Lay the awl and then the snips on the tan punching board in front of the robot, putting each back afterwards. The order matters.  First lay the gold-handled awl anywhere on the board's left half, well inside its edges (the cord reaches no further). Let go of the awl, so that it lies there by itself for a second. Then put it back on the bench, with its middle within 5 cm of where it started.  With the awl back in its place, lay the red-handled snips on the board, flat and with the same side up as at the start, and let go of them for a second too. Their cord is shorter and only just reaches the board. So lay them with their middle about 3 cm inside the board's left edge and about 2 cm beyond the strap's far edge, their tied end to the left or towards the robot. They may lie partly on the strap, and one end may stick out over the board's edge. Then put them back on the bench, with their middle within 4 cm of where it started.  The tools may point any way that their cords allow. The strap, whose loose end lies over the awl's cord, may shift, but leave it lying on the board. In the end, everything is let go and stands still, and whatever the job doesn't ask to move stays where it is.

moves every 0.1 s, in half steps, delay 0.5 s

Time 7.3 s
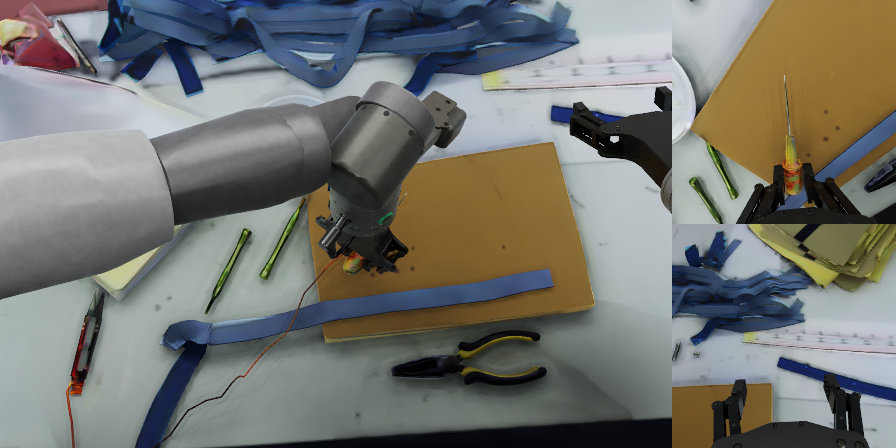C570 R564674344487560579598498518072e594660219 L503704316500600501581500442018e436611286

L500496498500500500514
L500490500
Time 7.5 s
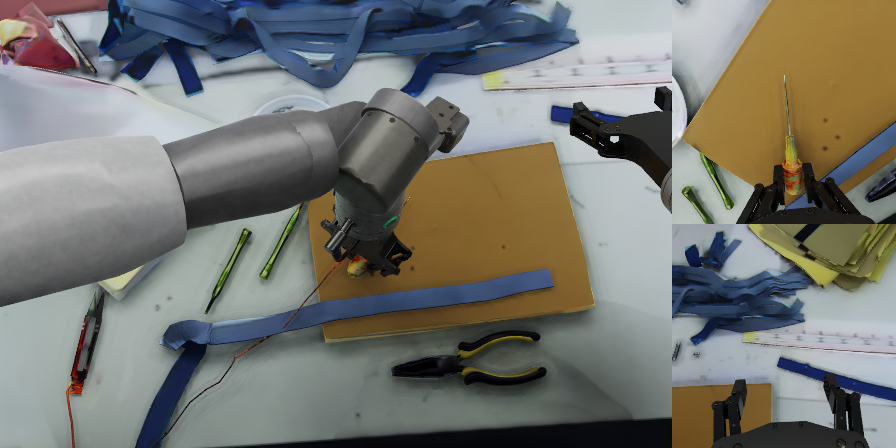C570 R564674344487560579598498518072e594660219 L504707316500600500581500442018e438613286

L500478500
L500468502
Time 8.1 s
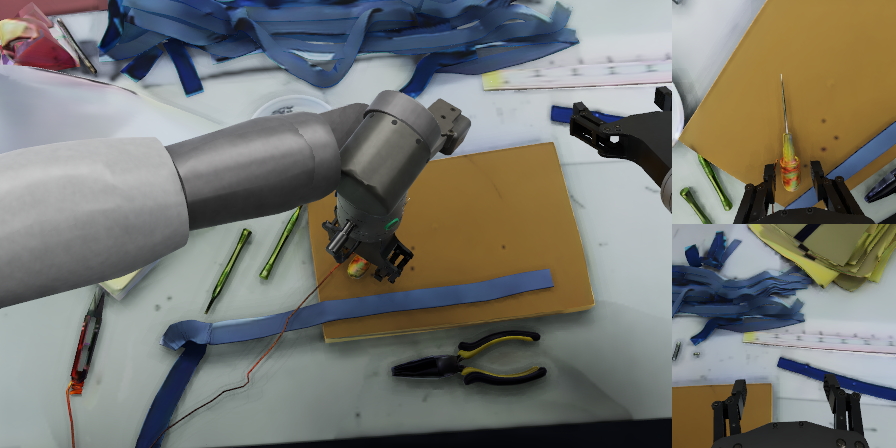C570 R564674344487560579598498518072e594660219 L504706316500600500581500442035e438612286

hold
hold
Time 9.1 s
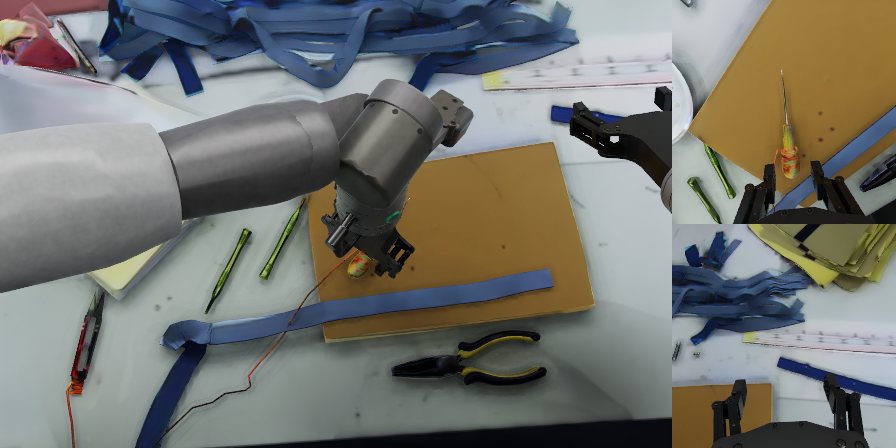C570 R564674344487560579598498518072e594660219 L504703316500600500581500441035e438609286

hold
hold
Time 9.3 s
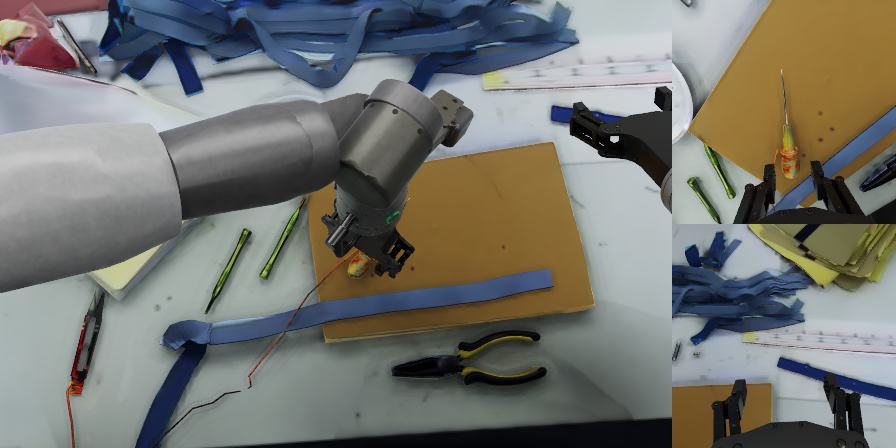C570 R564674344487560579598498518072e594660219 L504703316500600500581500441035e438609286

hold
hold
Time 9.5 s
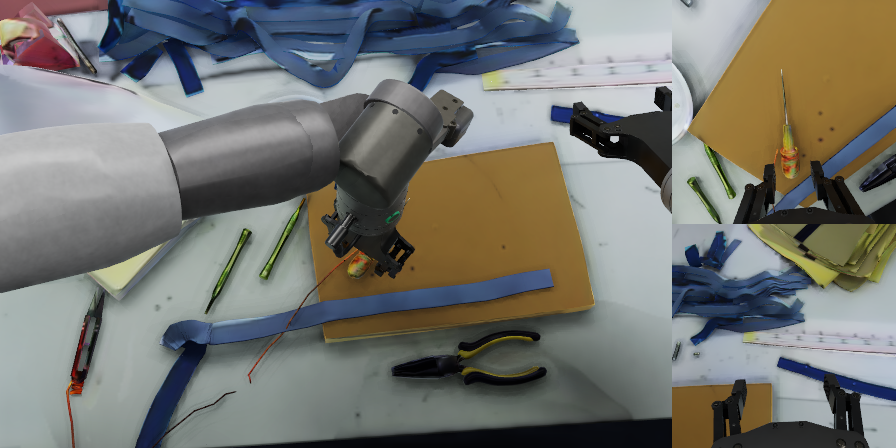C570 R564674344487560579598498518072e594660219 L504703316500600500581500441035e438609286

hold
hold
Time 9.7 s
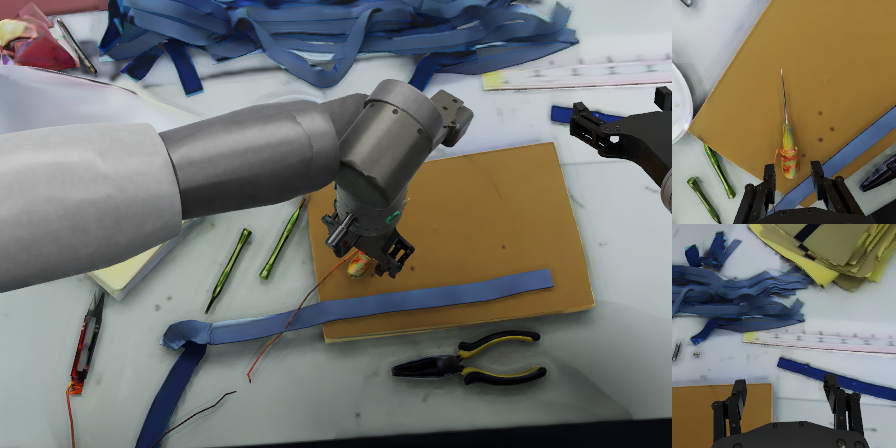C570 R564674344487560579598498518072e594660219 L504703316500600500581500441035e438609286

hold
hold
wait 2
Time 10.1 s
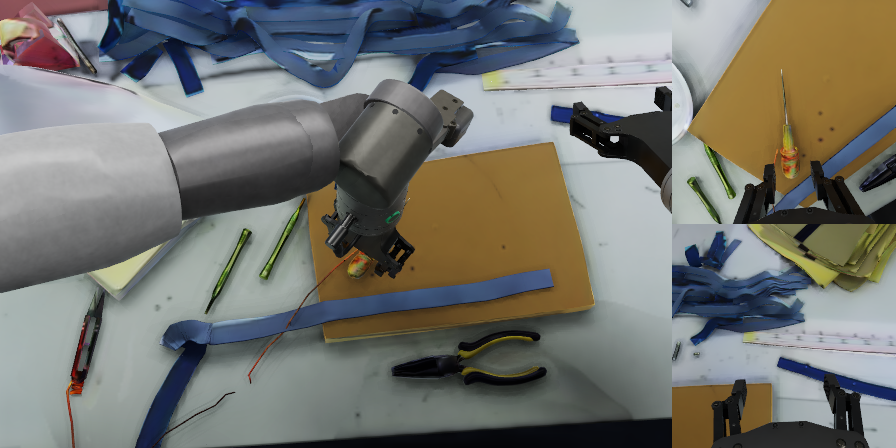C570 R564674344487560579598498518072e594660219 L504703316500600500581500441035e438609286

hold
hold
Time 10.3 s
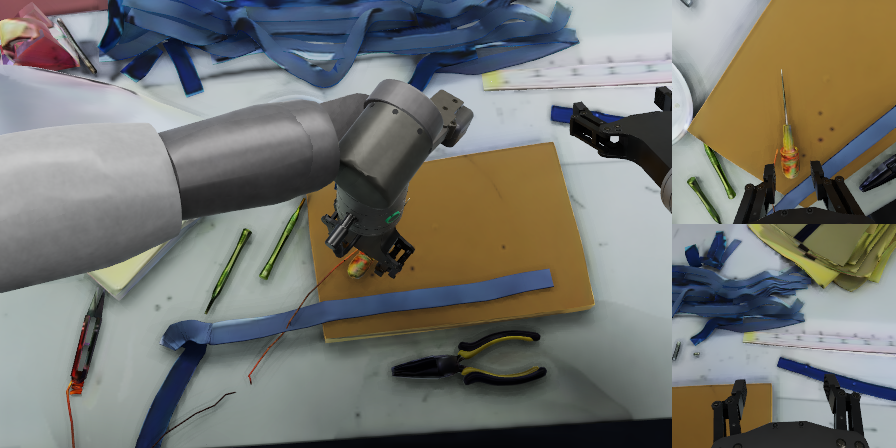C570 R564674344487560579598498518072e594660219 L504703316500600500581500441035e438609286

L500516502500498500500
L500530502
L500528498498496502500
L500516496
L500508500
L498506500500500500473
L500504500500500500473
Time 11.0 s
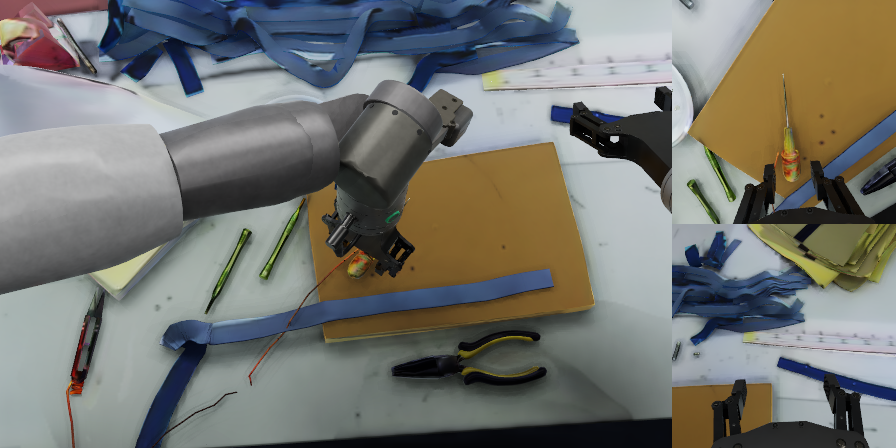C570 R564674344487560579598498518072e594660219 L504704317501600501581500442035e438610286

L500504500500500500483
L498504500500500500491
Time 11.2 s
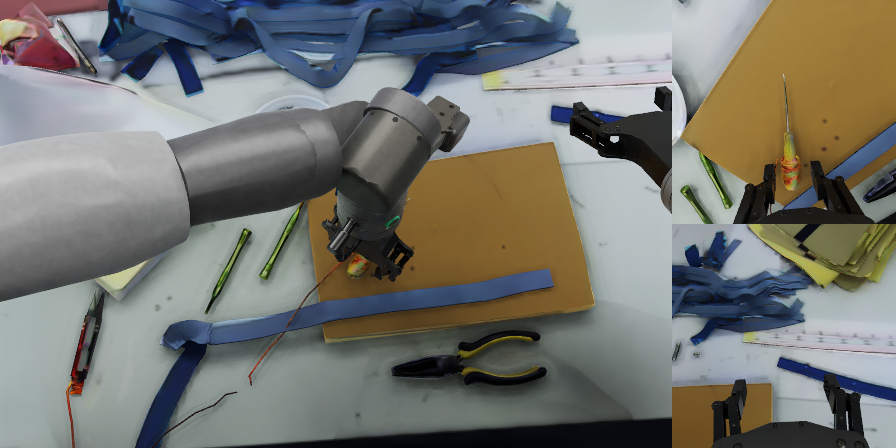C570 R564674344487560579598498518072e594660219 L504707316500600500582500443035e439611286

L498498500500500500491
L498492500500500500491
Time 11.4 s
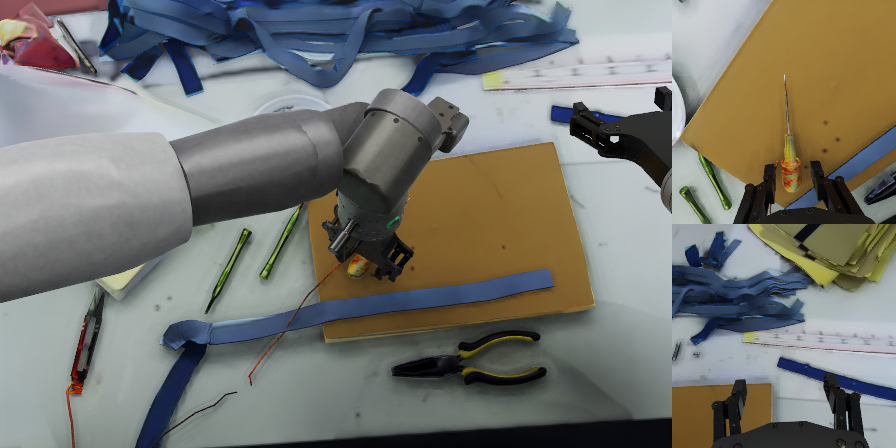C570 R564674344487560579598498518072e594660219 L504707316500600500582500443030e439612286

L500478500
L500466502
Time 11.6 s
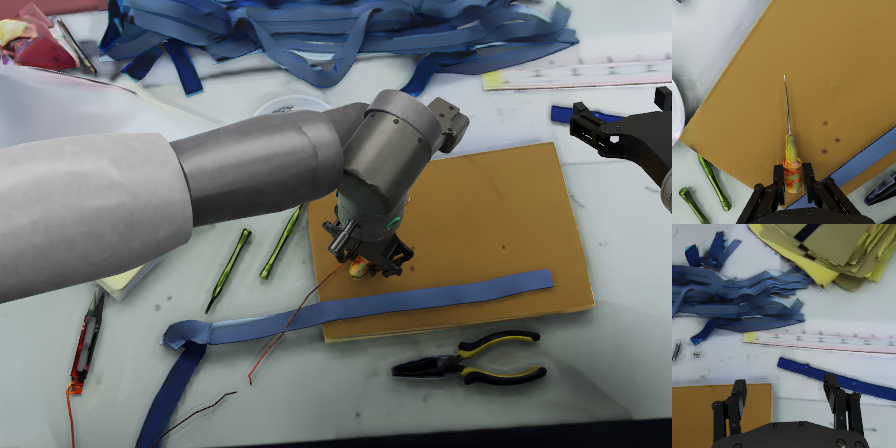C570 R564674344487560579598498518072e594660219 L504707316500600500582500443018e439612286

L500476504
L500490504
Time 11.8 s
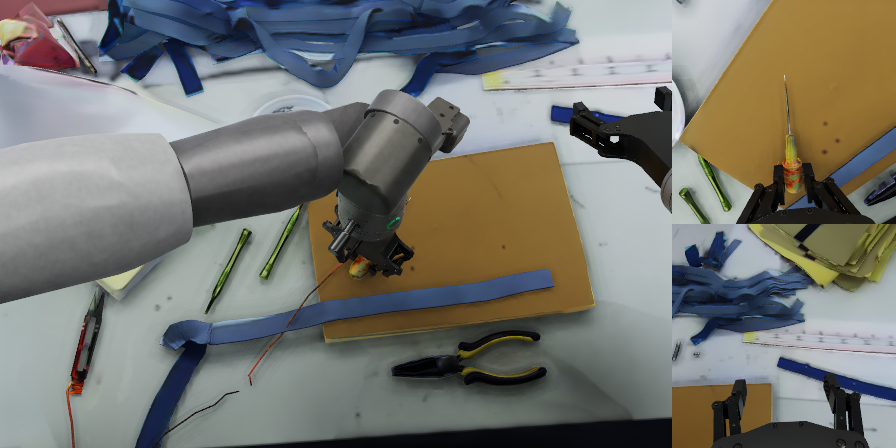C570 R564674344487560579598498518072e594660219 L505707316500600500582500443018e439612286

hold
hold
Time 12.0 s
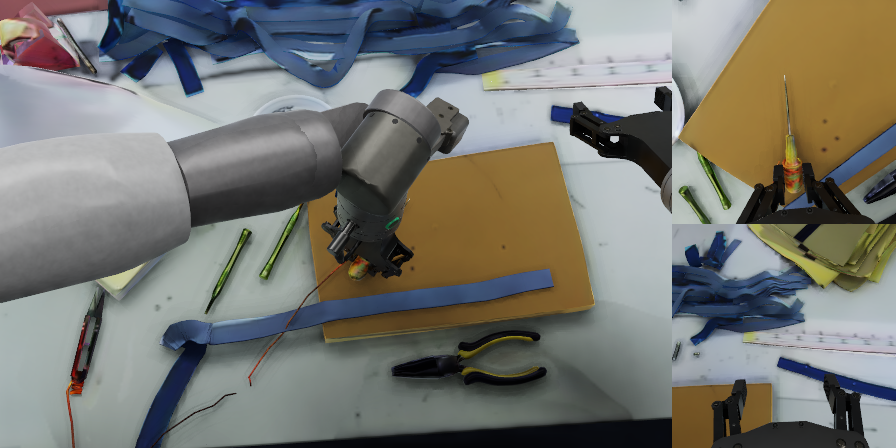C570 R564674344487560579598498518072e594660219 L504706316500600500582500443018e439611286

hold
hold
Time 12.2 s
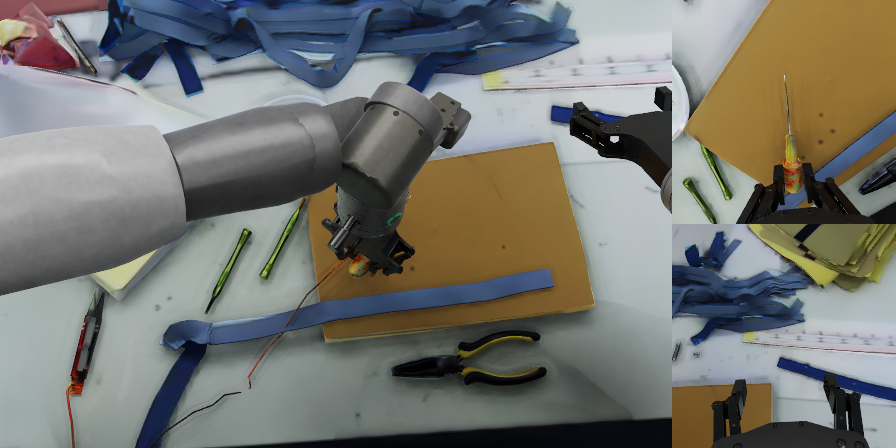C570 R564674344487560579598498518072e594660219 L504704316500600500582500443018e438610287

hold
hold
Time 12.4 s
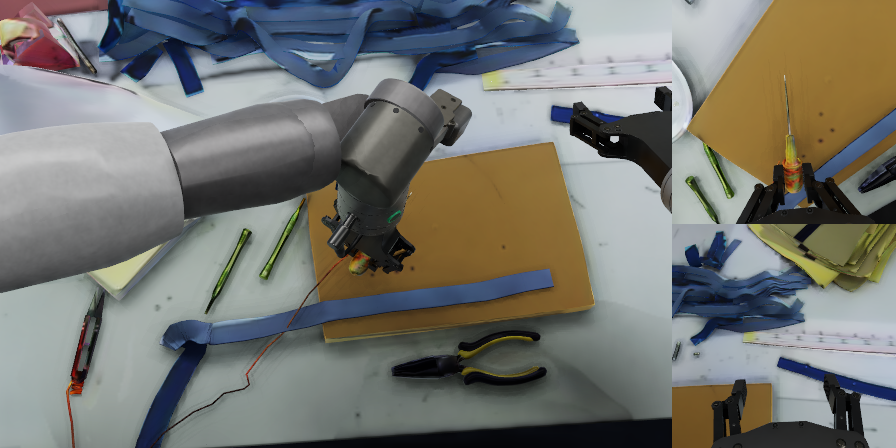C570 R564674344487560579598498518072e594660219 L504703316500600500582500443018e438609287

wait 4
L470498495500496500490
L442494489500492500490
L426492489500490500490
L429494487500490500490
L429496487500488500490
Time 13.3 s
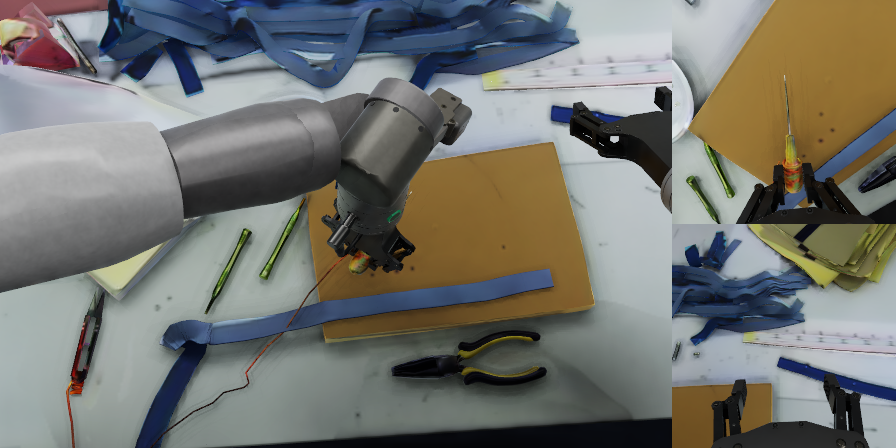C570 R564674344487560579598498518072e594660219 L504703316500600500582500443018e437609286

L429498487500488500490
L427500487500488502490
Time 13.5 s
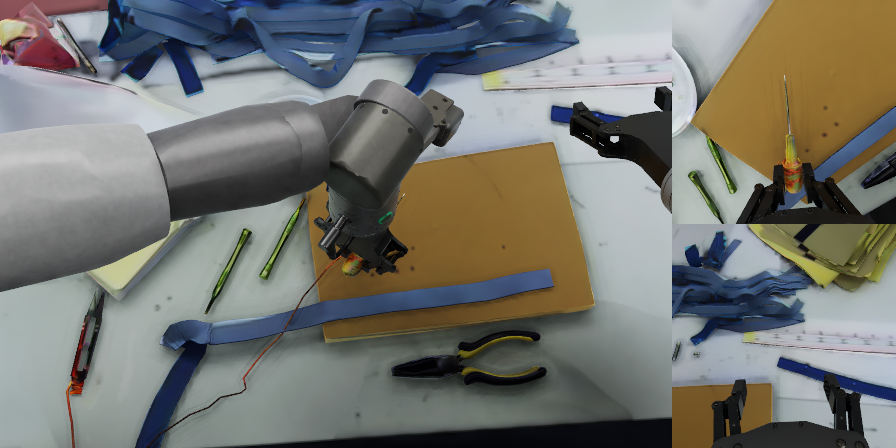C570 R564674344487560579598498518072e594660219 L501702315500600500583500444018e434608286

L429502485500488500490
L456502492500494500490
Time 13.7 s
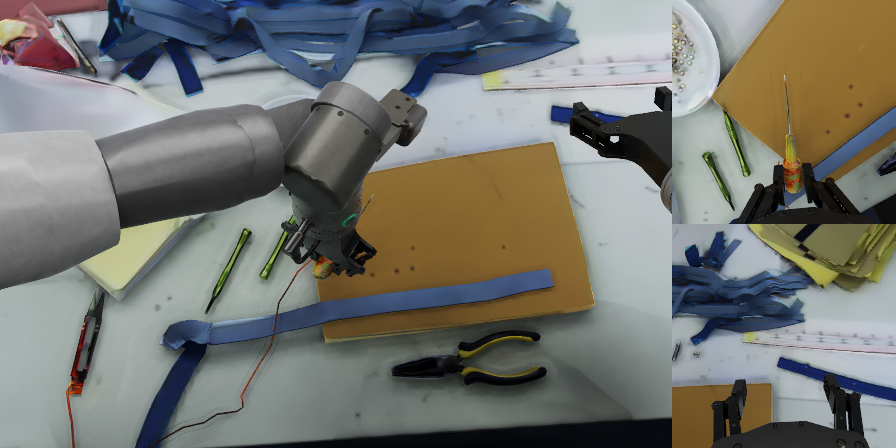C570 R564674344487560579598498518072e594660219 L493701314500600500585500447018e427607283

L456506490500492500490
L443510487500488500490
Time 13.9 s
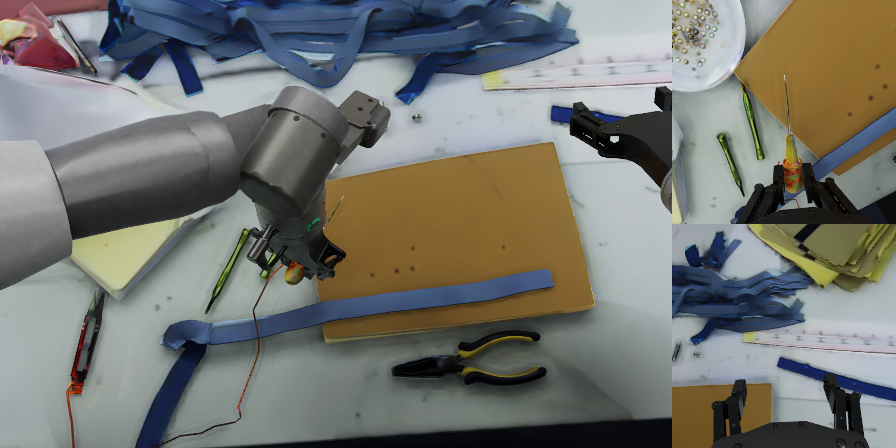C570 R564674344487560579598498518072e594660219 L488701313501600500587499450018e423606281

L427514485500484500490
L457512488498492500490
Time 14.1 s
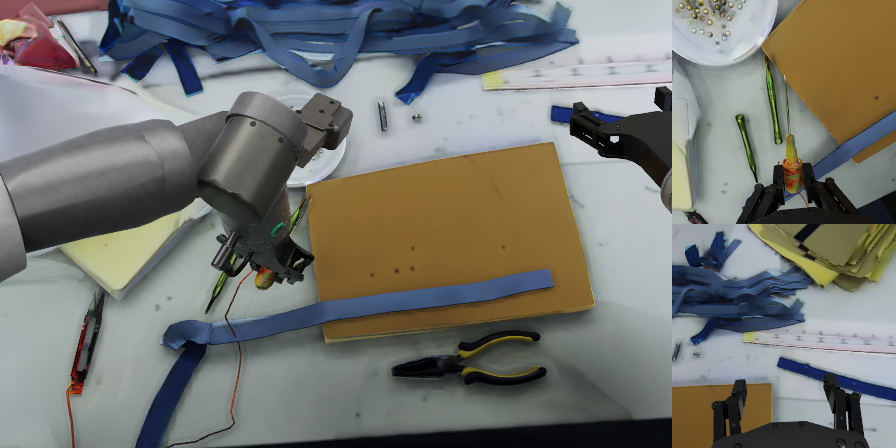C570 R564674344487560579598498518072e594660219 L479701312500600500589500455018e416605277

L465518488498492500490
L460522490500492500490
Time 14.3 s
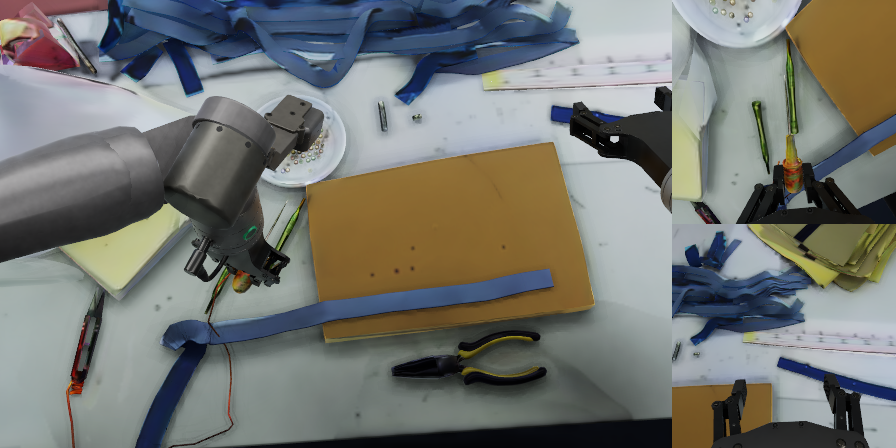C570 R564674344487560579598498518072e594660219 L474701311500600500590500457018e411605274

L457524488500490502490
L467520486498492500490
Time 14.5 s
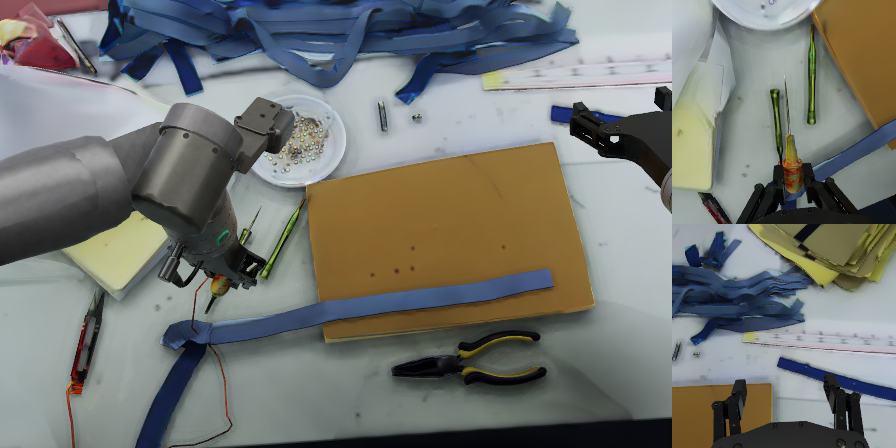C570 R564674344487560579598498518072e594660219 L469701310500600501592500460018e408605272

L478514491
L488518493
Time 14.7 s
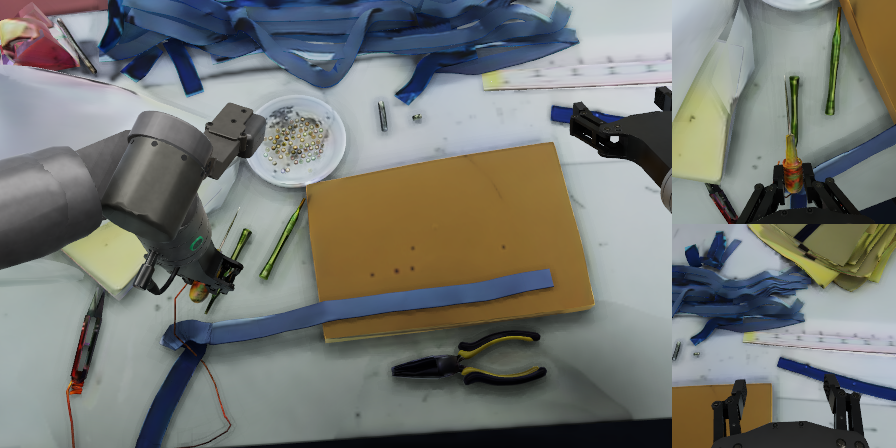C570 R564674344487560579598498518072e594660219 L463703309500600501593500464018e404605268

L496522496
L498522496
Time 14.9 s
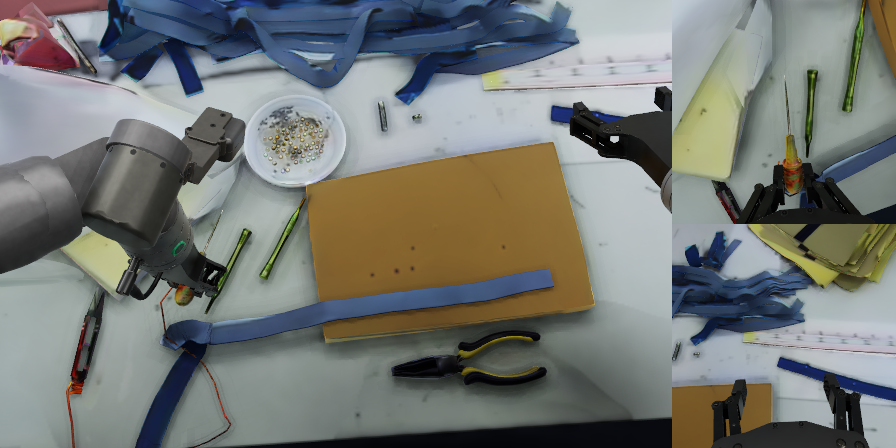C570 R564674344487560579598498518072e594660219 L459704309500600501594500467018e402605266

L498518498
L498518498
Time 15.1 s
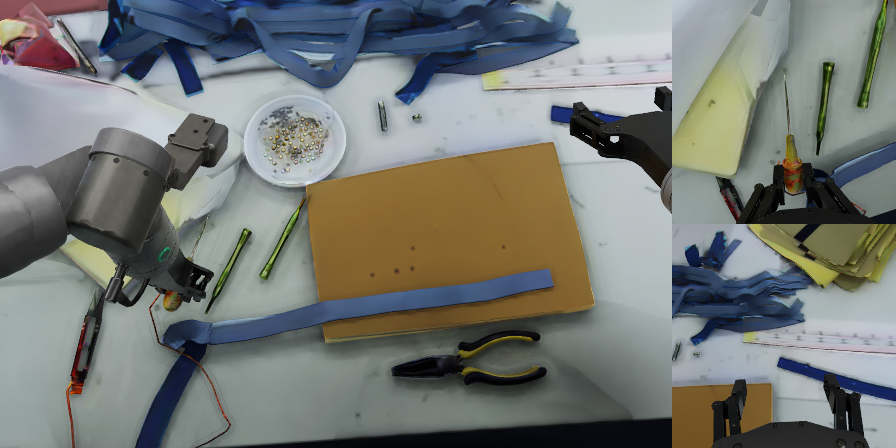C570 R564674344487560579598498518072e594660219 L456706308500600501595500469018e401606264

L498518498
L500516496
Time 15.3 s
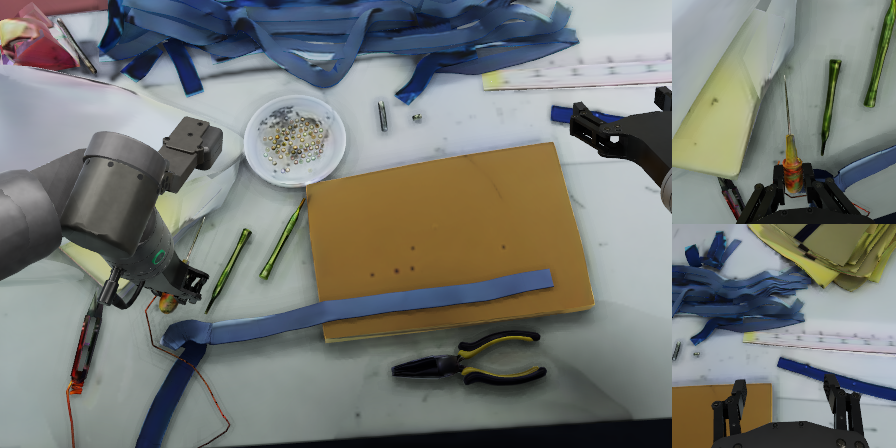C570 R564674344487560579598498518072e594660219 L455707307500600501595500469018e400606263

L500512498
L500508498500498500514
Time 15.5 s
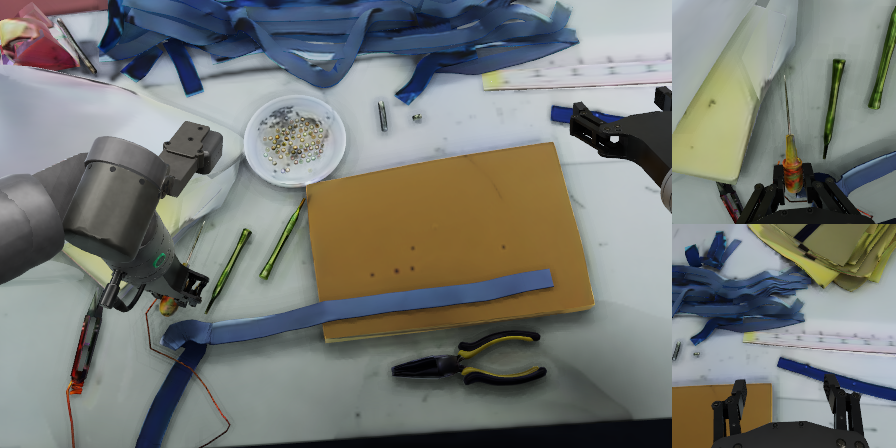C570 R564674344487560579598498518072e594660219 L455709307500600501595500469018e401607264

L500504498500498500511
L500502498500500500508
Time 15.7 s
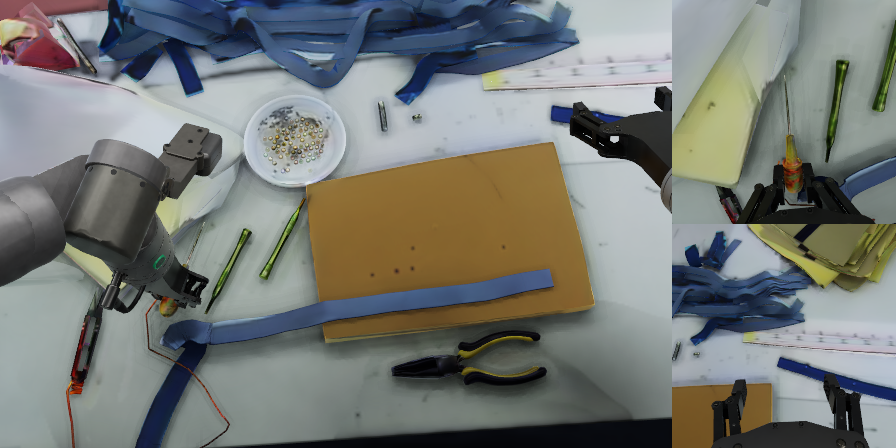C570 R564674344487560579598498518072e594660219 L455710307500600501595500469018e401608264

L500502498
L498504498
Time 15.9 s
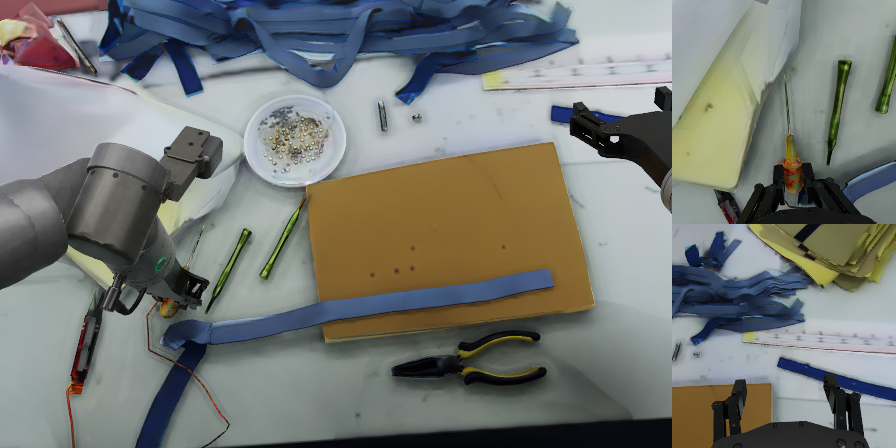C570 R564674344487560579598498518072e594660219 L455711307500600501595500469018e401608264

L498502498
L500502498
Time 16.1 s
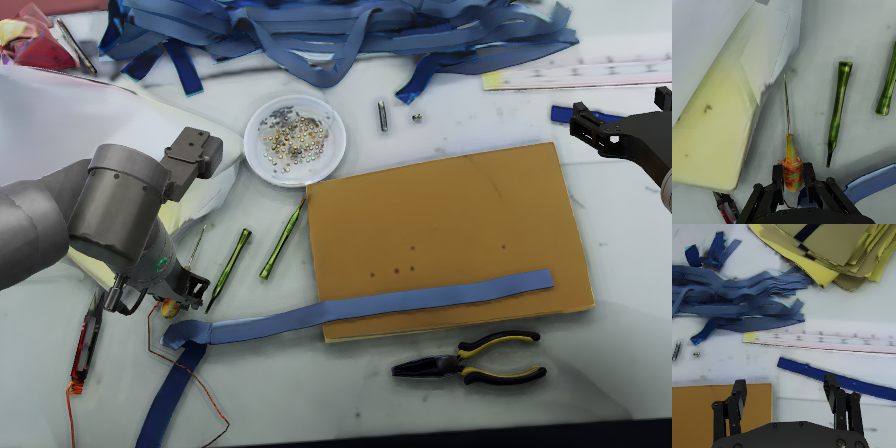C570 R564674344487560579598498518072e594660219 L455712307500600501595500470023e401609264

hold
hold
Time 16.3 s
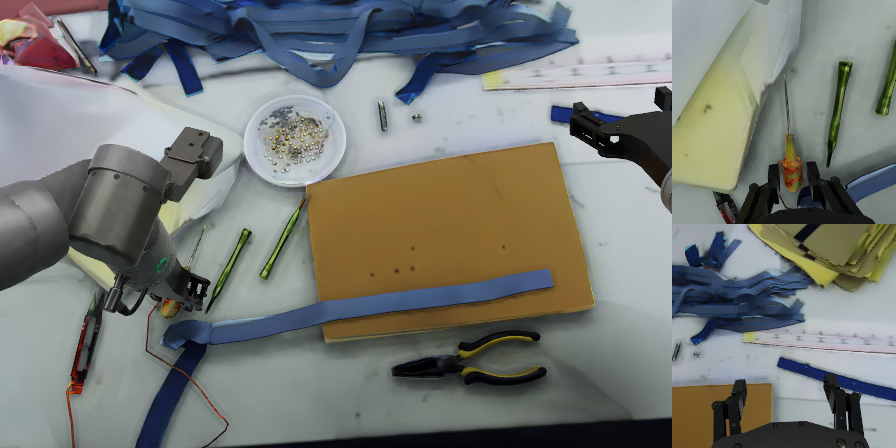C570 R564674344487560579598498518072e594660219 L455712307500600501595500470027e401609264

L500482498
L498462498
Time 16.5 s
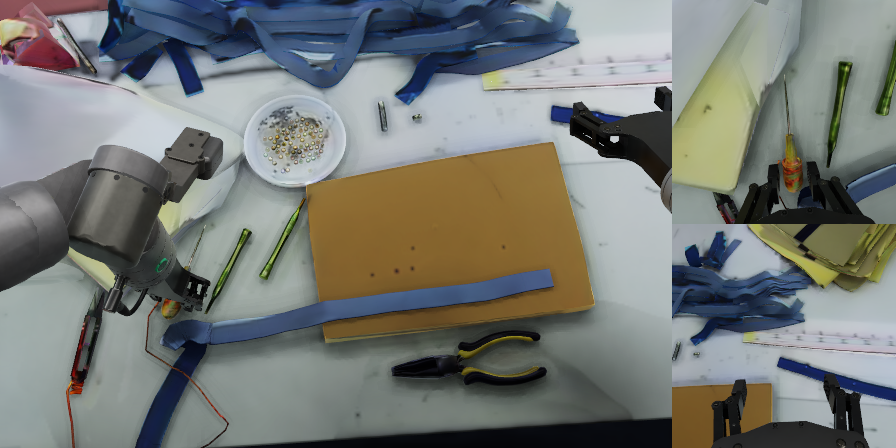C570 R564674344487560579598498518072e594660219 L455712307500600501595500470027e401609264

L474450493500494500500
L453446482502490500500
L439468475502488502500
L445490475500488500500
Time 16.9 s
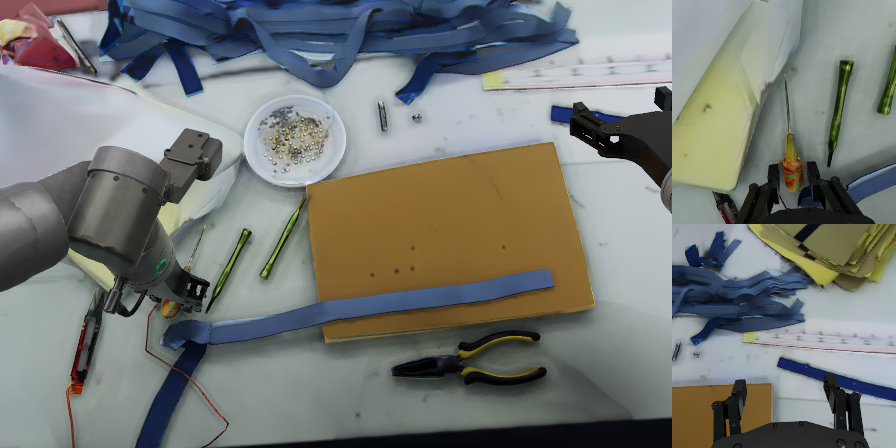C570 R564674344487560579598498518072e594660219 L455712307500600500595500470027e401608263

L453500476500490500500
L463500480500492500500
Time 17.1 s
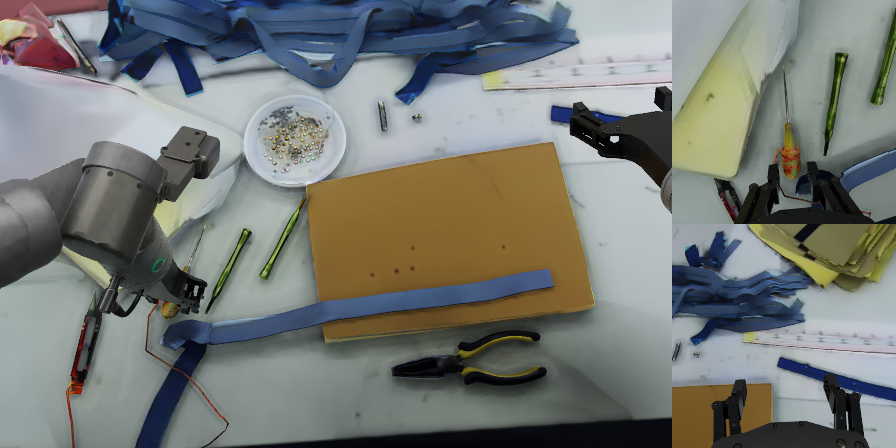C570 R564674344487560579598498518072e594660219 L454708306500600500596500471027e399606262

L481502487
L482502491500496500500
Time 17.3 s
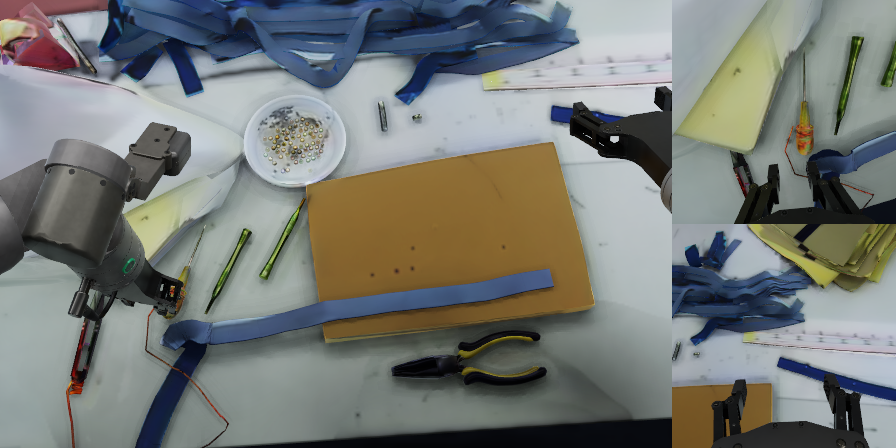C570 R564674344487560579598498518072e594660219 L448703304500600500597500475027e395604257

L480502489
L480502489500496500500
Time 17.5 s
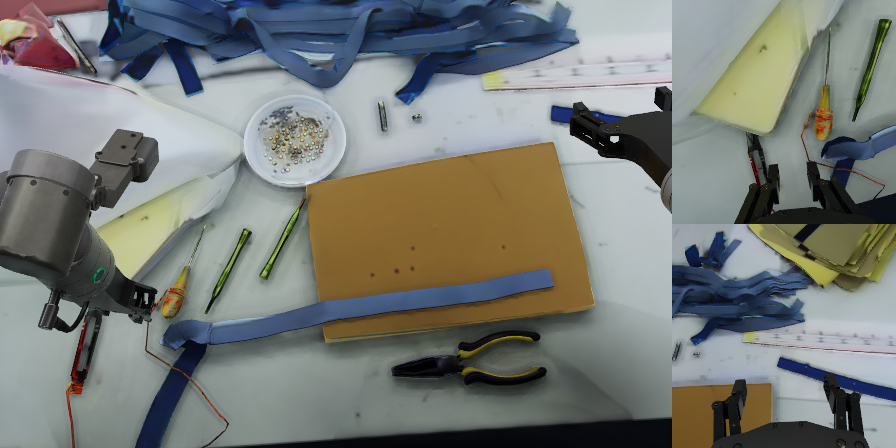C570 R564674344487560579598498518072e594660219 L443703301500600500598500479027e392603252

L486500489
L488500491500496500500
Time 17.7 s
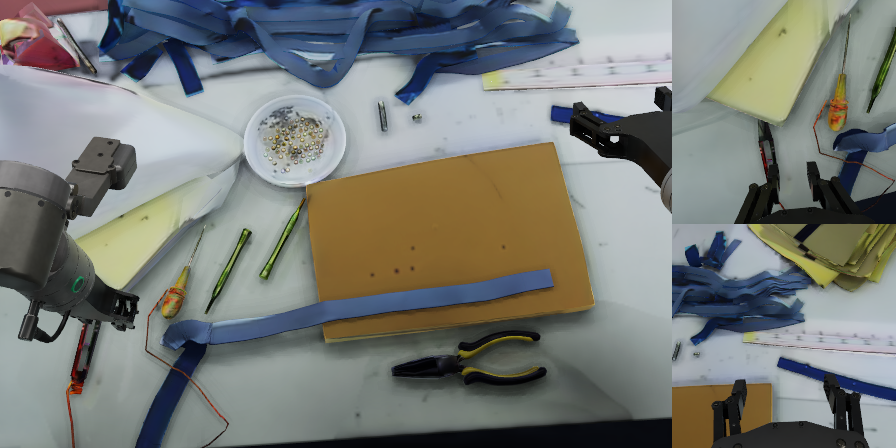C570 R564674344487560579598498518072e594660219 L440703300500600500598500482027e391602249

L486500491
L486502491500496500500
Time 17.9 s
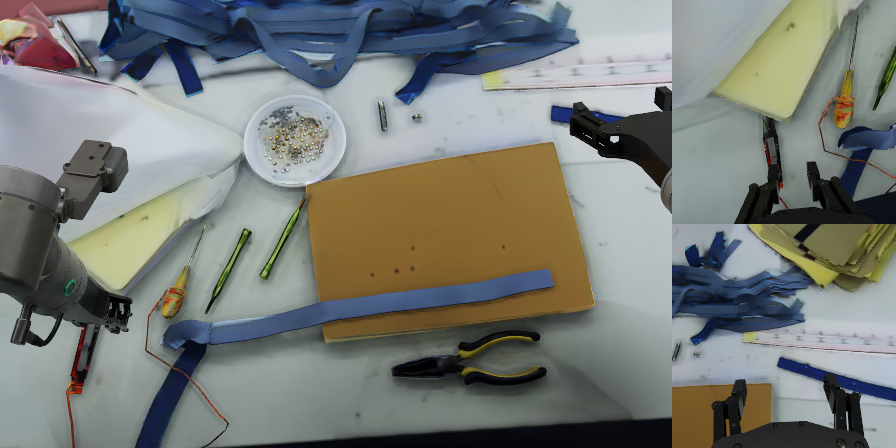C570 R564674344487560579598498518072e594660219 L438703299500600501598500483027e390602248

L488502493
L494500496
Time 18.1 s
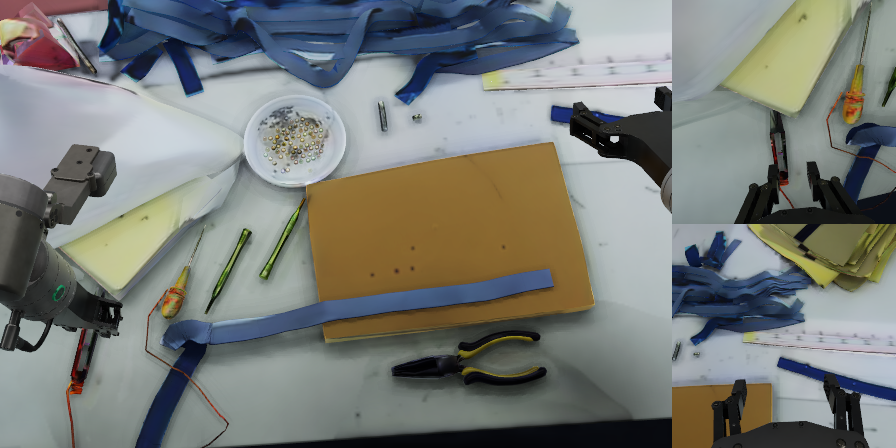C570 R564674344487560579598498518072e594660219 L436703298500600500599500484027e389602246

hold
hold
